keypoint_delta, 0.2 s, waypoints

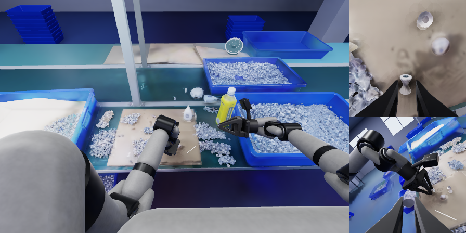R 186 508 452, -100 0 -1, -1 57 82, 13. L -26 662 437, 8 97 23, 94 0 -34, 20. Base. Camera 691, 0 71 70, 100 -1 0

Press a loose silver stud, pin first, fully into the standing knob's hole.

R500500500500507510500493490 L497501490507490527516490524 B500500500
